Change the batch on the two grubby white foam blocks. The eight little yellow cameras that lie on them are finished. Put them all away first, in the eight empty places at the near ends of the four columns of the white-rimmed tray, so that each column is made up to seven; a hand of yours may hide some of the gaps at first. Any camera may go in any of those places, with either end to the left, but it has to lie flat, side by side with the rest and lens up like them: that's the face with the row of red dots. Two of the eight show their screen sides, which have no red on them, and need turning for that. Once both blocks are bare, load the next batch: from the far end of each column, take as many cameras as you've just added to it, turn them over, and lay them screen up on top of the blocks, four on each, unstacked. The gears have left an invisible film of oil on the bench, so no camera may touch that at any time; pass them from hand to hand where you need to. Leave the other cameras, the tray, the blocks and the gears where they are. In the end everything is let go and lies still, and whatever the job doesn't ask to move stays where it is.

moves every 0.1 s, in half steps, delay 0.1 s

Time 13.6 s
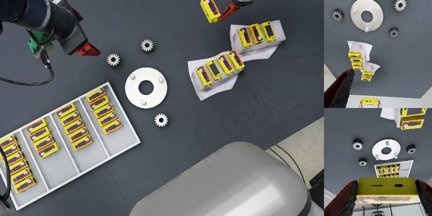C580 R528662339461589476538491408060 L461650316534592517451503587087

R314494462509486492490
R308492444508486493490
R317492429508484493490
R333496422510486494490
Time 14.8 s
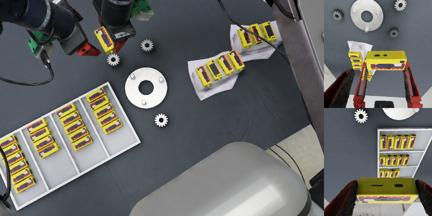C580 R469660318472594479549496413060 L461650316534592517451503587087

hold
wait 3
L507522500
L525564501500496500500
L532580497
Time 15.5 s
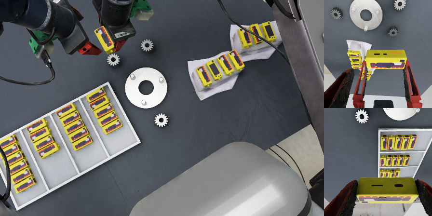C580 R469660318472594480549496413060 L462651317534592518449501586087

L519562490
L504528493
L497510498
L496506500
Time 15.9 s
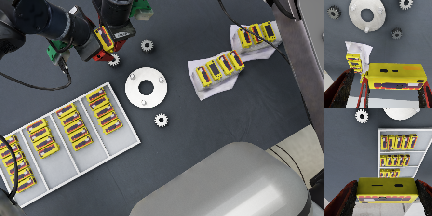C580 R469660318472594480549496413060 L466660316535592517449503586087

L496506500
L495504497
L497502498
L497502498
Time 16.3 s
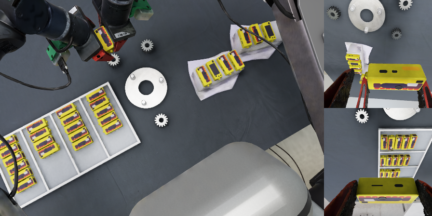C580 R469660318472594480549496413060 L466660316534592517449503586087

hold
hold
hold
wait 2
L500500500500500500460
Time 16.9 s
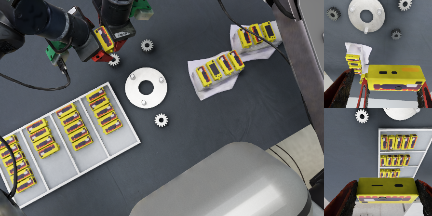C580 R469660318472594480549496413060 L466660316534592517449503586087

L500500500500500500460
L500500500500500500473
L500500500500500500487
L501500498500500500487
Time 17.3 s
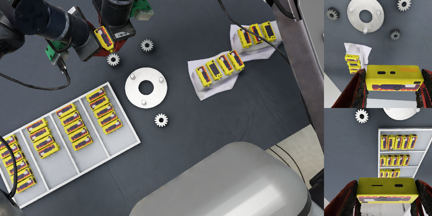C580 R469660318472594480549496413060 L465660316534592518449502586060

L500500500500500500487
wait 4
R500500500500498500527
R500500500500500500527
R500498500500500500520
hold
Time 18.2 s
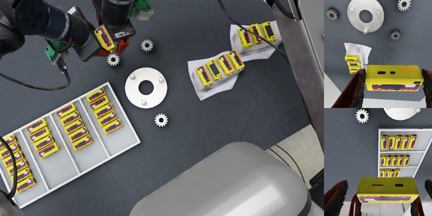C580 R469660318472594480549496413083 L465660316534592518449502586060

R502490501 L499490497
R505482503 L495480497
R509472508 L490470494
R514466508 L485460494
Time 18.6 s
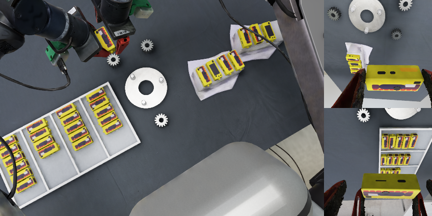C580 R469658319471594480549497413085 L466659316534592517449503586060

R512468507 L481460496
R510474506 L483466497
R507486504 L489478498
R503496502 L491488499
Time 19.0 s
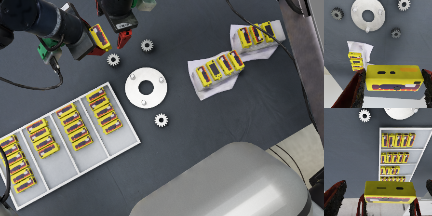C580 R470652320471594481549497413085 L464654315534592517450503586060

L494494499
L496494500
L496494500
L497494501
L497496501
hold
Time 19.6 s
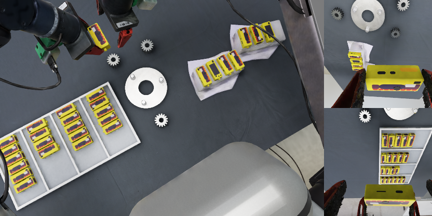C580 R471652320471594481549497413085 L463653315534592517449502586060

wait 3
L497502498
L491508495499504502490
L480516491501510503490
L470528485502514504490
L456540477501516505490
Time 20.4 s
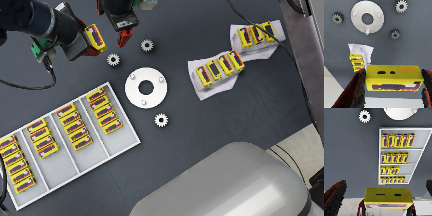C580 R471652320471594481549497413085 L461653314533593517454500589060

L446554469500520507490
L441562462500524507490
L436568454500526507490
L431576448500528507490
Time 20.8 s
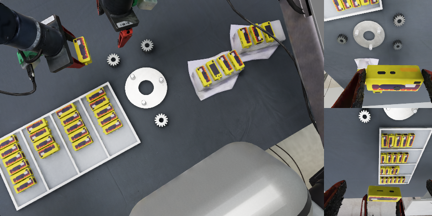C580 R471652320471594481549497413085 L451661308531594514469496595060

L426580441500532507490
L424586431499534506490
L422588423498536508490
L422590416498536508490
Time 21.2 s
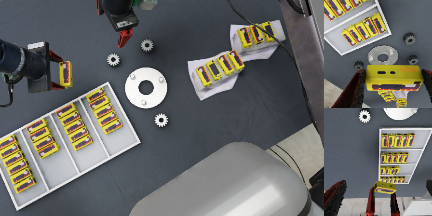C580 R471652320471594481549497413085 L439672300529595510491492599060

L424590408496538507490
L425590401495540504490
L428590396495540504490
L433586392495540504490
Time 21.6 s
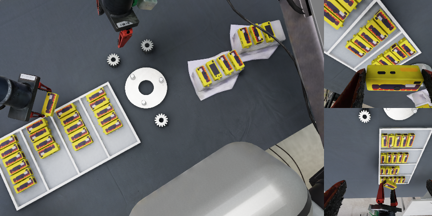C580 R471652320471594481549497413085 L423689282524597501526493596060

L438582388494540503490
L442578385492538502490
L447574384490538501490
L453568385491538499490
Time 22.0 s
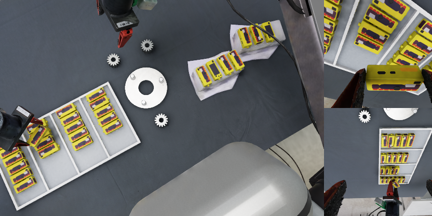C580 R471652320471594481549497413085 L412702262520598492554496584060

L460560389491536499490
L464554391491532499490
L469548399490530497490
L473542406490528497490
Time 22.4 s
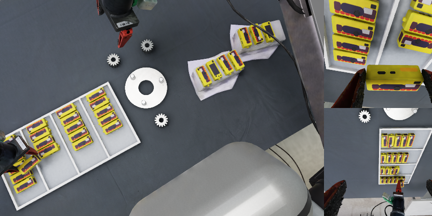C580 R471652320471594481549497413085 L404711243517597483574499567060

L479536416492524498490
L484530428492520498490
L487524439493516496490
L492520454495512497490
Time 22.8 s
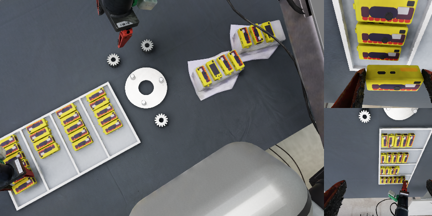C580 R471652320471594481549497413085 L400716231516596477584500555060

L496514470496508500490
L502510485
L504508493
L505506496
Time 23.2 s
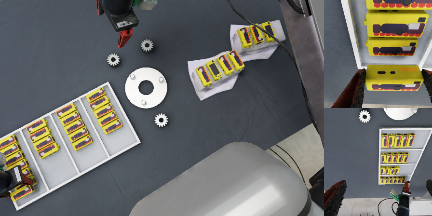C580 R471652320471594481549497413085 L398718225515595474586500550060

L505506496
L503506495
L502506497
L501502498
L501500498
hold
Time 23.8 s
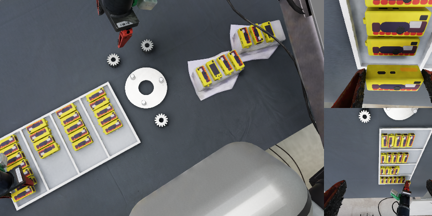C580 R471652320471594481549497413085 L399719225515595473587500550060

hold
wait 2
R508504507
R530520529499502502500
R561542558498506503500
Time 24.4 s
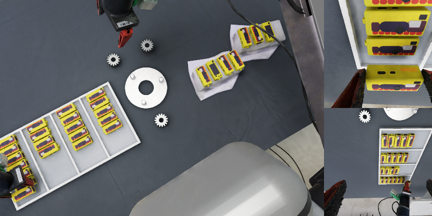C580 R471652321471594481549497413085 L399719225515595473587500550060

R599568585496510502500
R634590600496512502500
R666604605498516503500
R696616600499518502500
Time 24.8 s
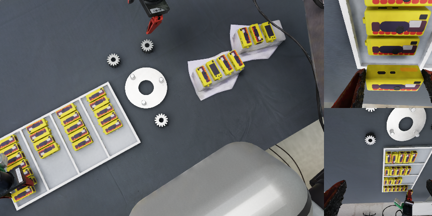C580 R490664336468593480546497411085 L399719225515595473587500550060

R724622588500518500500
R741620567502518497500
R750610543501520494500
R748596519503518490500
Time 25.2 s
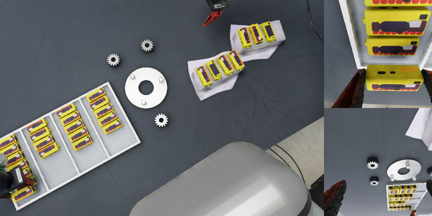C580 R524684349466593484540498408085 L399719225515595473587500550060

R736580500506516490500
R711560486506512490500
R679544479504510489500
R635528479503508490500
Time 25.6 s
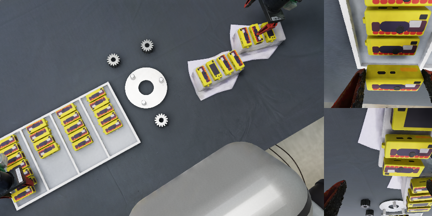C580 R572701350472595490531499405085 L399719225515595473587500550060

R582516483503504495500
R533506491
R506502497
hold
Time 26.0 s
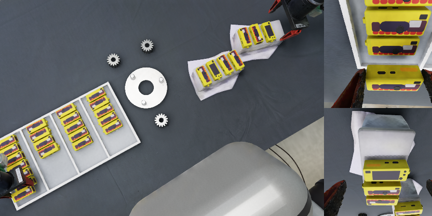C580 R586703348475596492528499404085 L399719225515595473587500550060

hold
hold
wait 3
R500510500 L503510499
R502518501 L505518499
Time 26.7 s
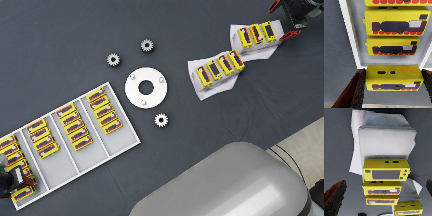C580 R586704348474596492529500404085 L399719225515595473587500550060

R502520501 L505522499
R501518503 L503522502
R501520503 L501522505
R501522503 L500524507
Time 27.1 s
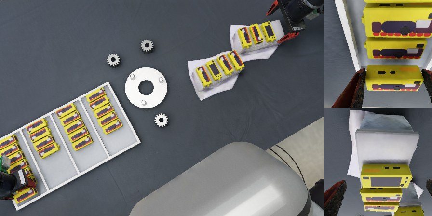C580 R586707348474596492529500404085 L399722223515595472587501550060

R501522503 L502524508
R501520503 L502522508
R502514501500500500487 L503514506
R501506503500500500487 L503506506
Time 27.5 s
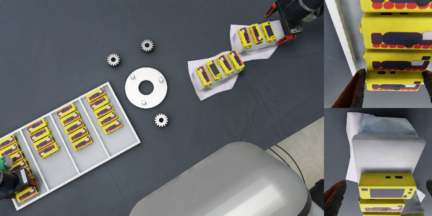C580 R586710348474596492529500404085 L399726224515595472587501550060

R501502503500500500492 L503502506
L502502508
L500502507
L501502505
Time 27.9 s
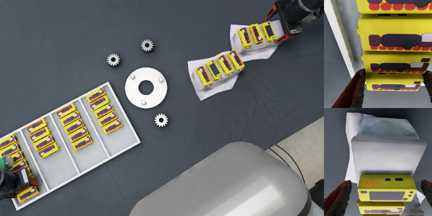C580 R586711348474596492530500405073 L399726224515595472587501549060

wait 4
R500502500 L500504500
R500506500 L500506500
R500506500498500499473 L500504500500498500514
R500502500498500499473 L500502500500498500514
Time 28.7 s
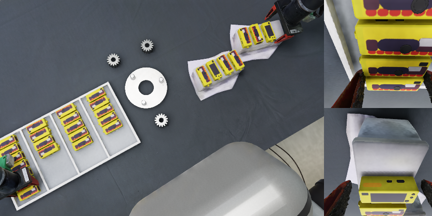C580 R586712348474596492530500404068 L399727224515595473587500550061

R500500500500500500484 L500500500500500500510
R501500498500500500487
R501500498500500500487
R501500498500500500487
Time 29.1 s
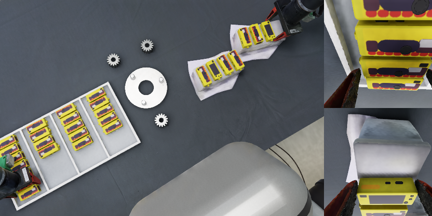C580 R586712348474596492530500404060 L399727225515595473587500550072

hold
R501488498 L500492500
R501476498 L500484500
R500462500 L500472500
R500450504 L499464497
R491450499502498504490 L508458509502496489500
R484456495502496508490 L520458518503494479500
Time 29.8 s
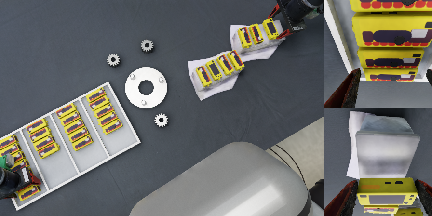C580 R586706348475596492531500405060 L401724225517595472587499549072

R475454488501494510490 L536452534504492470515
R470450485502492513490 L547446546505490464515
R463446483502492513490 L558444556506490462509
R465446484502492513490 L558444556505490464500
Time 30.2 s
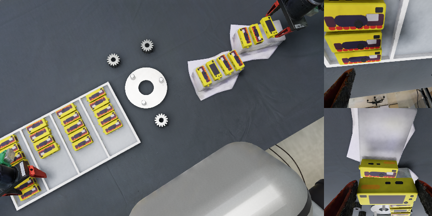C580 R581698345469595491535502406060 L409715230540589476581479555085

R464444482504490514490 L559444555505492464500
R464444482504490514490 L560444556506492462500
R466446483502492513490 L561444554506492462500
R466446483502492513490 L560444553505492464500
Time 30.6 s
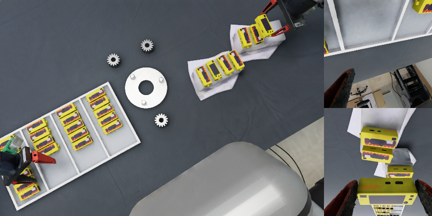C580 R574688341462592489540506409060 L421705240563575482568457559086

R464446482504490514490 L560444553503492463500
R464444482504490514490 L561444554504492461500
R464446482502490513490 L561446554506494462500
R464446482502490513490 L562448552504492461500
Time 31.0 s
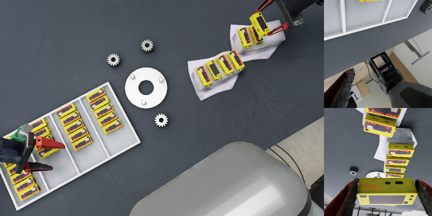C580 R567679338455588488545511411060 L433694249582556488550439562086

R464446482504490514490 L562448552504492461500
R463446481504490514490 L564450549504492461500
R463446481504490514490 L566452550504492461500
R463444481502490513490 L565452547502492460500
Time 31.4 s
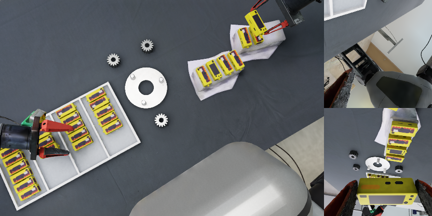C580 R561669334449585486549515414060 L445683260594533496528426562086

R458444480504490514490 L565452547502492460500
R458444480504490514490 L565452547502492460500
R458444480503490515490 L565454547502492460500
R460444481503490515490 L566452545502494460500
